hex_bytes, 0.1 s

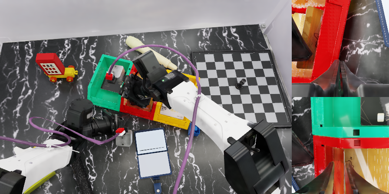R -52 687 293, -63 76 17, 28 2 96, 14. L -69 714 243, 84 44 33, -2 62 -78, 0. Camera 753, -1 91 41, 100 1 0

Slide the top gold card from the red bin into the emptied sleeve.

800800800800800800D5F800800800800800800FFF
